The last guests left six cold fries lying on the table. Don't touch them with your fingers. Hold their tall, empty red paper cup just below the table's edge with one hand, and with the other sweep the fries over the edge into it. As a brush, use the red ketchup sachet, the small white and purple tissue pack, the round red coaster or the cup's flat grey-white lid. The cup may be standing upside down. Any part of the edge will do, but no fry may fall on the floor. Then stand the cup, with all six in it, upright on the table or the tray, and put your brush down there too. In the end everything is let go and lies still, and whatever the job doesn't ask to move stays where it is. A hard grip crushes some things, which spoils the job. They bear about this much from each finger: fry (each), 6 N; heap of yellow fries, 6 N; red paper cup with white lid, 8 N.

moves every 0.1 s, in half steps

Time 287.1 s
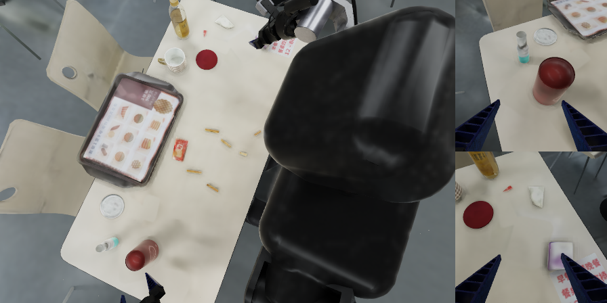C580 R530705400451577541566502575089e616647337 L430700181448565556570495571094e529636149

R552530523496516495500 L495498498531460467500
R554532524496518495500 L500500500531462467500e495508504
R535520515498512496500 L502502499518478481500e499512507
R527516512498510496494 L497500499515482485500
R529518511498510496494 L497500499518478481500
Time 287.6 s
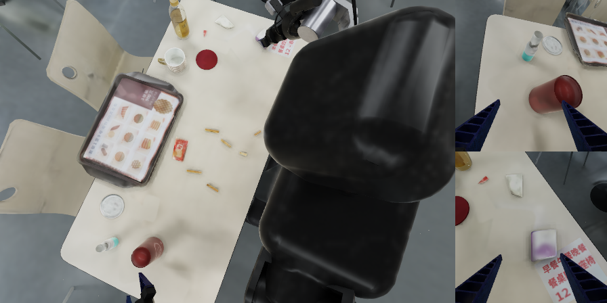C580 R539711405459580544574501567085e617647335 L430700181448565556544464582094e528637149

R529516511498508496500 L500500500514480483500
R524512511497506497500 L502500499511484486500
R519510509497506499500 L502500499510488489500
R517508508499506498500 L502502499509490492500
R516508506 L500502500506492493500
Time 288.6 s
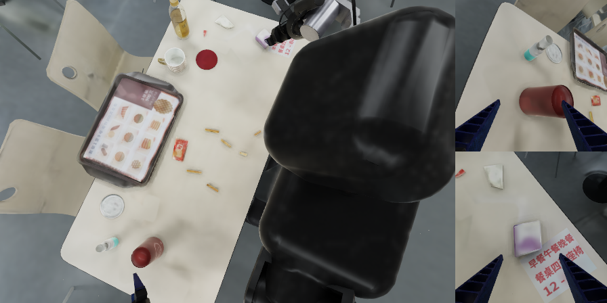C580 R546715408464582545579500562084e617647334 L430700182447564556514442580094e527636149

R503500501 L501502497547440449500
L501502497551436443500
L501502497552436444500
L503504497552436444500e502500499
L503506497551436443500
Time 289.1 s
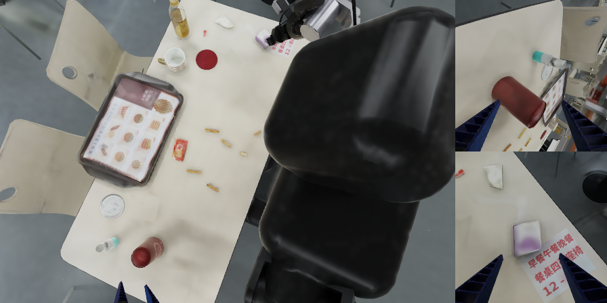C580 R546715408464582545579500561084e617647334 L430700181448564556446424536094e526634148

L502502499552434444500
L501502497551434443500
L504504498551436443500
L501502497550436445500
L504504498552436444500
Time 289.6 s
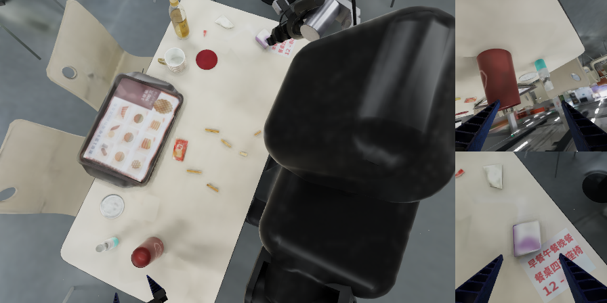C580 R546715408464582545579500561084e617647334 L429700181447564555417474451094e527630146

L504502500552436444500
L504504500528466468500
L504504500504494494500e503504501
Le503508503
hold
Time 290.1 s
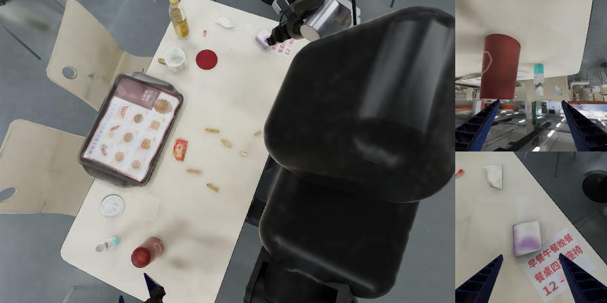C580 R546715408464582545579500561084e617647334 L430701181447565555428500431094e529627145

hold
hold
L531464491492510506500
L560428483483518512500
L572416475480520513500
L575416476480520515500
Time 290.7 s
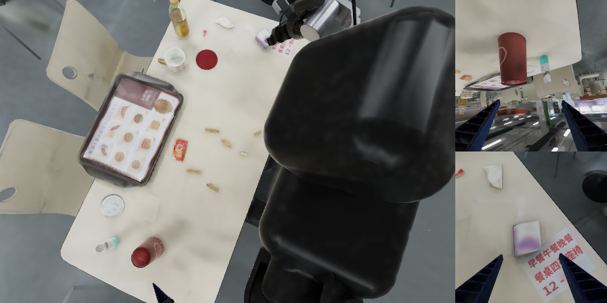C580 R546715408464582545579500561084e617647334 L439689178449566554421488440094e537619143

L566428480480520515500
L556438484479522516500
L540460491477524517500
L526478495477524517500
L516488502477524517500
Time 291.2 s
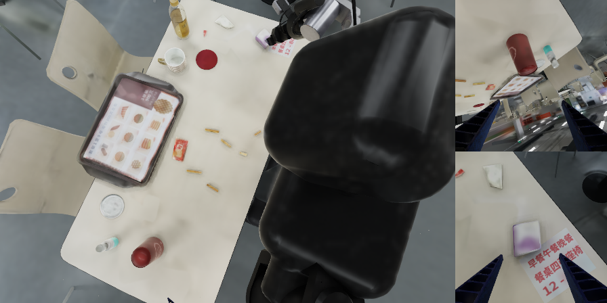C580 R546715408464582545579500561084e617647334 L452675175450569552414463466094e551611144

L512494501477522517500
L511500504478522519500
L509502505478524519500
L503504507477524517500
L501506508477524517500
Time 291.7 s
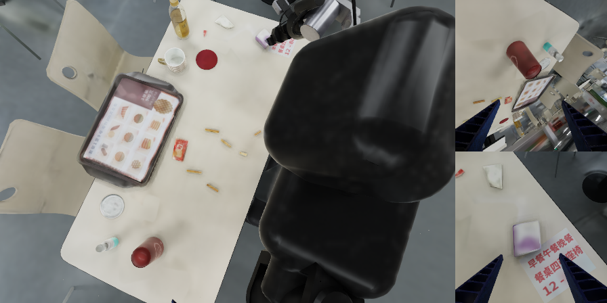C580 R546715408464582545579500561084e617647334 L455675177449572547417444496094e553611145

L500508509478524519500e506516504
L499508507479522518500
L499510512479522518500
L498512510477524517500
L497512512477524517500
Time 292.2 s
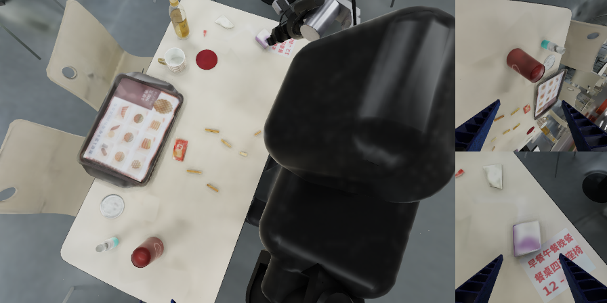C580 R546715408464582545579500561084e617647334 L454678179448573543430434526094e554614146

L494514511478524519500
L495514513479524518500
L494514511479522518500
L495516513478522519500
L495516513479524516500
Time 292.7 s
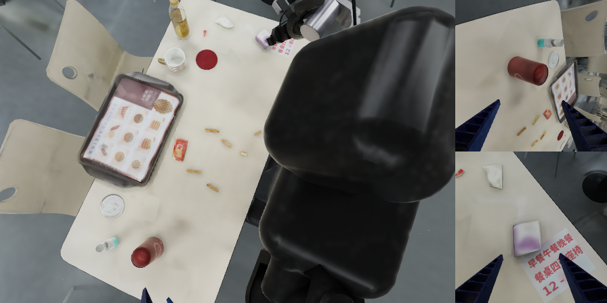C580 R546715408464582545579500561084e617647334 L453682181445573540448432552094e554616147

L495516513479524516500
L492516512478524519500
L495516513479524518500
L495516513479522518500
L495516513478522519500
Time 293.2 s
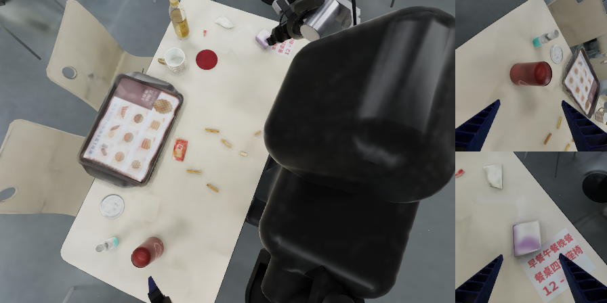C580 R546715408464582545579500561084e617647334 L451686184442572538473440575094e553619147

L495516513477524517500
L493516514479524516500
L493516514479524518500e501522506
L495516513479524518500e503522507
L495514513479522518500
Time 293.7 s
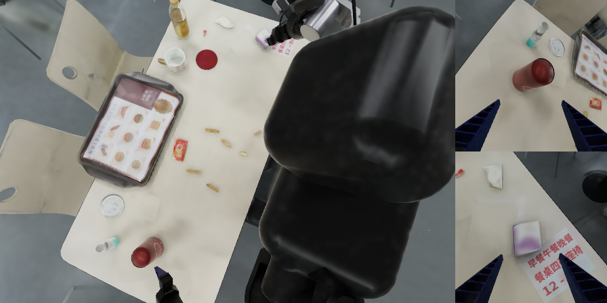C580 R546715408464582545579500561084e617647334 L450691187439570536501455589094e553622148

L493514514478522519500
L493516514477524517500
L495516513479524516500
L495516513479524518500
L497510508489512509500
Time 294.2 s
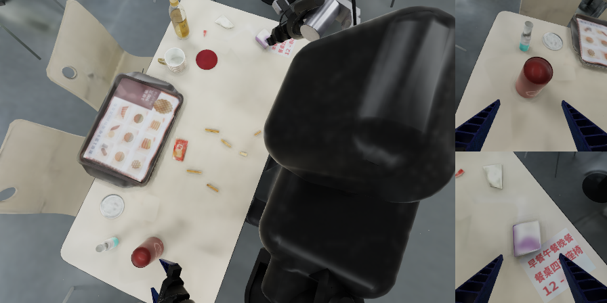C580 R546715408464582545579500561084e617647334 L448695191435567535529478593094e553625149

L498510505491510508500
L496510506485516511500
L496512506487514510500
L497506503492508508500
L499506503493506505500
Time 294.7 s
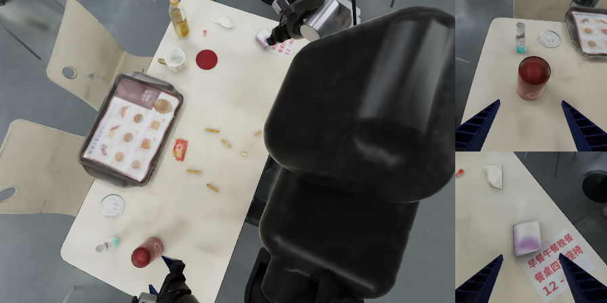C580 R546715408464582545579500561084e617647334 L448697192434566536540490591094e552626149

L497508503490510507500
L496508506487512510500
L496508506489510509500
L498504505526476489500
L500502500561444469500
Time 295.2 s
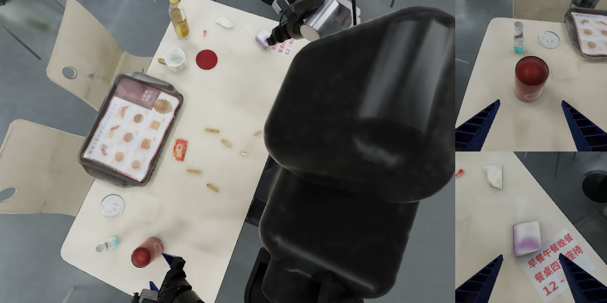C580 R546715408464582545579500561084e617647334 L447699194433565537532481593094e553630151

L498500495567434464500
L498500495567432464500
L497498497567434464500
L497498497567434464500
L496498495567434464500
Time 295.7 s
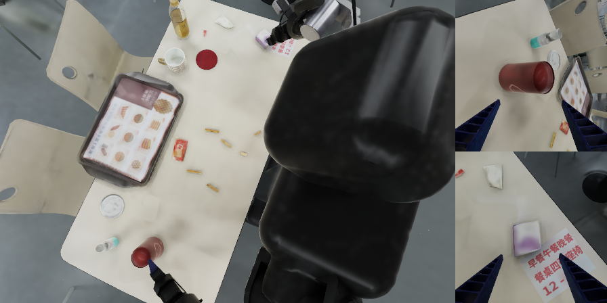C580 R546715408464582545579500561084e617647334 L447699194433565536469431565094e557639158

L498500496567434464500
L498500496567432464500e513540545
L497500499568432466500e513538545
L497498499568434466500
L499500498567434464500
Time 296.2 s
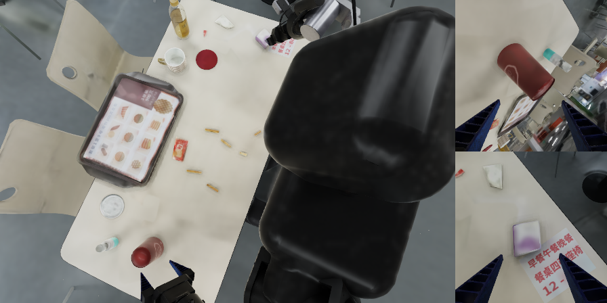C580 R546715408464582545579500561084e617647334 L447699194433565536426439472094e560649169

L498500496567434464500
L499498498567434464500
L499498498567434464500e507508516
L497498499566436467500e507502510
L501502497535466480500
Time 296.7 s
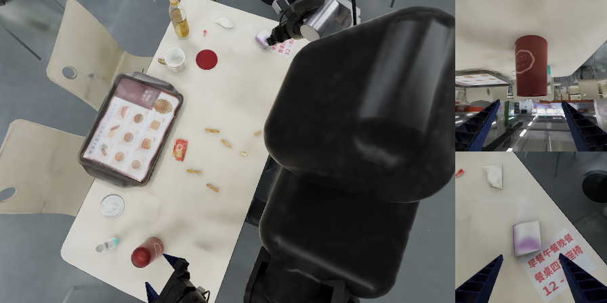C580 R546715408464582545579500561084e617647334 L447699194433565536451498413094e561653175

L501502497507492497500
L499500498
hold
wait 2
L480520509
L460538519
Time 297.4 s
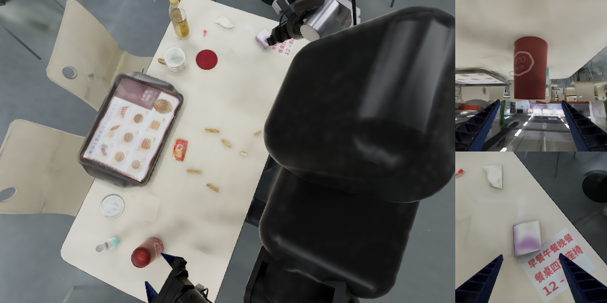C580 R546715408464582545579500561084e617647334 L444702194433565535453500412094e559654176

L465532524e466510487
L471528519e471502478
L476530515
L476526515
L479520511
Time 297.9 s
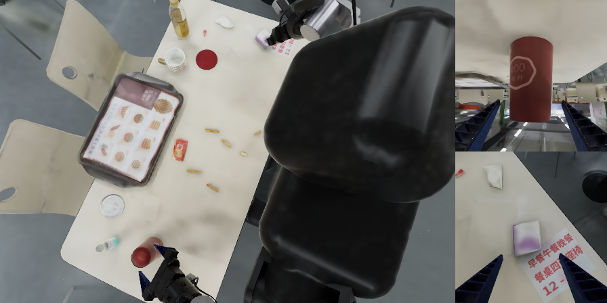C580 R546715408464582545579500561084e617647334 L437708198433565536453500412094e552657175

L482516510e481500486
L486512508e484496483
L492512506
L491510504
L491508504
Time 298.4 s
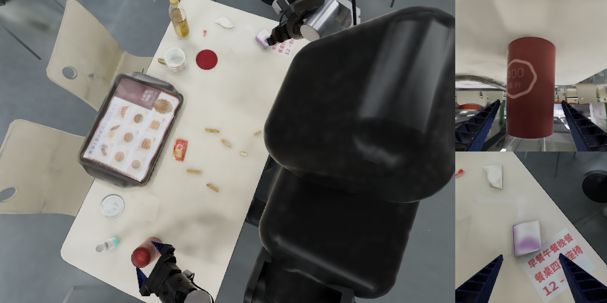C580 R546715408464582545579500561084e617647334 L434712200433565536453501412094e549658173

L491508504
L493508503e489498490
L495506502e491494489
L499504503497500499495
L500504500499500498495
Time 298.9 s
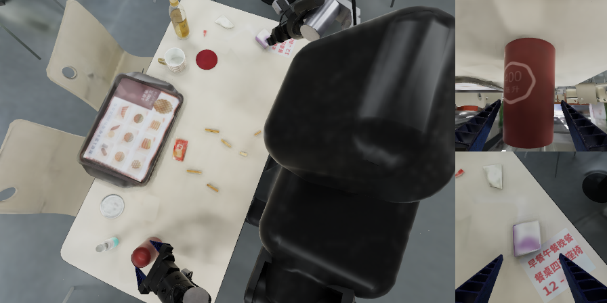C580 R546715408464582545579500561084e617647334 L432713201433565535454500411091e547658172

L499500503500502500495
L500500500500502500495
L501500502500500500495
L500502500500500500495
L501500502500500500495
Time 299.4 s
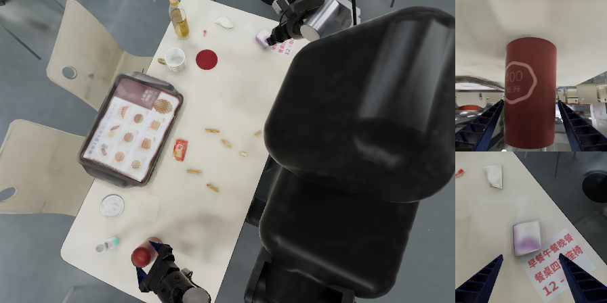C580 R546715408464582545579500561084e617647334 L432713201433565536453500412082e547658172

L500500500500500500495
L500498500500500500495
L500500500500500500495
L500500500500500500495
L500500500500500500495
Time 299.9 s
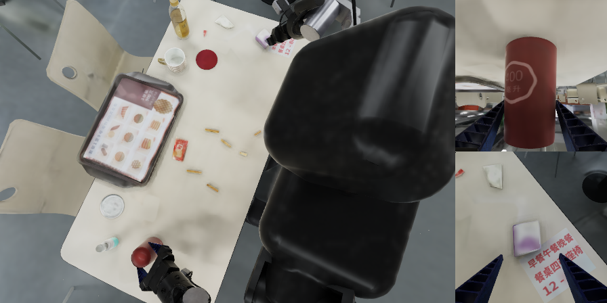C580 R546715408464582545579500561084e617647334 L432713201433565536453500412074e547658172

L500500500500500500495
L500500500500500500495
L500500500500500500495
hold
hold
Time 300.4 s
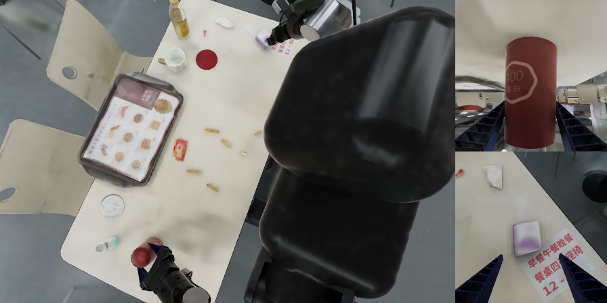C580 R546715408464582545579500561084e617647334 L432713201433565536453500412070e547658172

L500500500500500500508
hold
hold
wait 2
L500468500
L500436500
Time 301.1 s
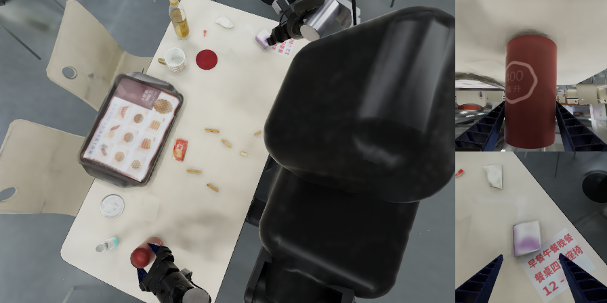C580 R546715408464582545579500561084e617647334 L433709201433565536453501412070e547656170

L499452498469530518500
L499486498438560534500
L502504499432566534500
L504504498433564536500
L504504500433564536500
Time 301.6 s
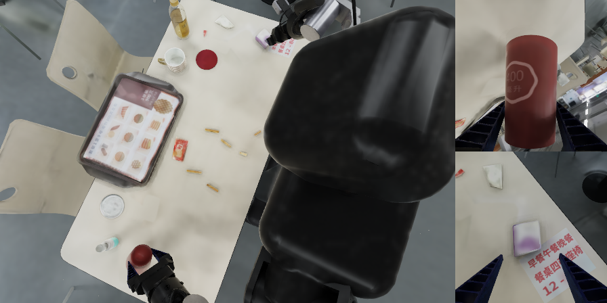C580 R546715408464582545579500561084e617647334 L432704201432564536427448455070e543647159

L504504500432566534500
L502502499430566535500
L504504498430566535500e475462472
L503502503433566536500e474464476
L501500502433566536500
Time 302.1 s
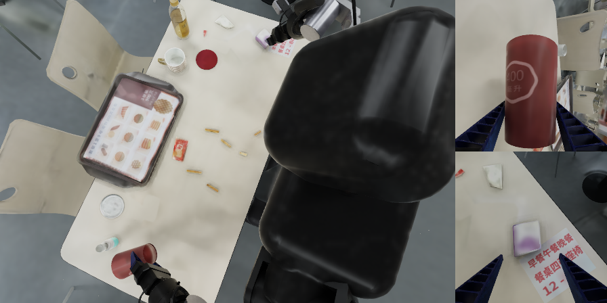C580 R546715408464582545579500561084e617647334 L432705201432564536456426551070e535635149

L503502503432566534500
L503500503433566536500
L503500503433566536500
L503502503432566534500
L503500503433566536500
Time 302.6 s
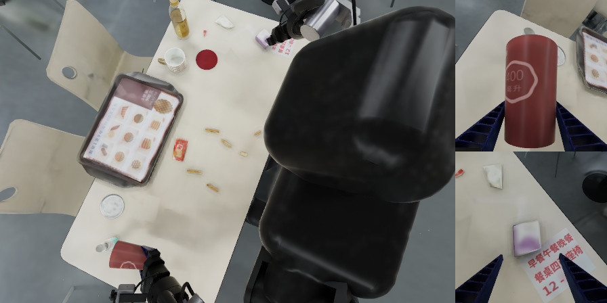C580 R546715408464582545579500561084e617647334 L432705201432565535525474593070e527625144

L502500504433566536500
L532508503462548519500
L561514504490528502500
L574522498497524497500
L544512500499514498500
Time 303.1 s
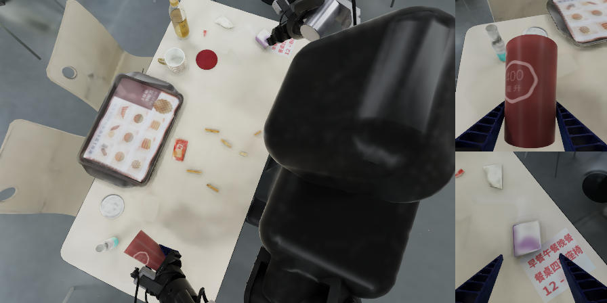C580 R546715408464582545579500561084e617647334 L443707202438565544558500581070e527617142

L542514497498512496500
L560514502497520497500
L574520498497524497500
L544512500499514498500
L542514497497512497500
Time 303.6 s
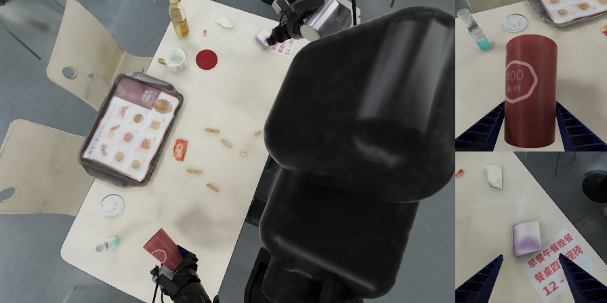C580 R546715408464582545579500561084e617647334 L456710202447567551570501572070e528612141

L559514500497520499500
L574518498498524496500
L544512496498514496500
L542512497497512499500
L560514502497520499500
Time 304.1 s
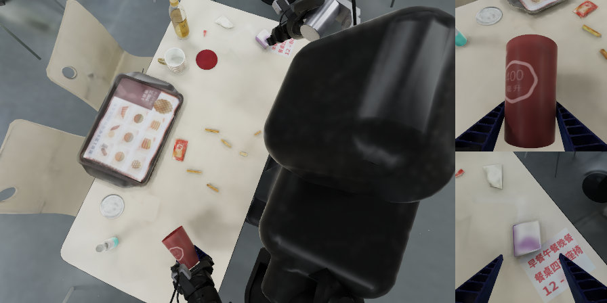C580 R546715408464582545579500561084e617647334 L470714203457569558581501559070e528608140

L574520498498522496500
L540512498499514498500
L536524497498512496500
L548536501497518499500
L534542498497510499500
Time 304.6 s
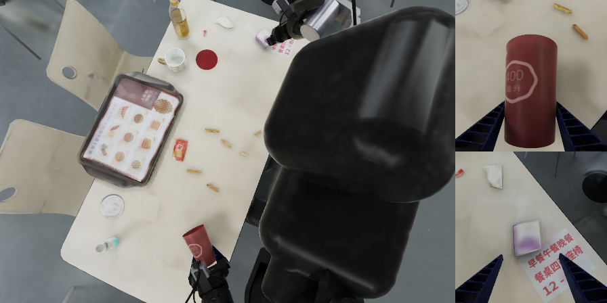C580 R546715408464582545579500561084e617647334 L483720202467571563589500546070e528609140

L509540500
L498522501500500500528
L498506501500500500528
L498500501500500500516
hold
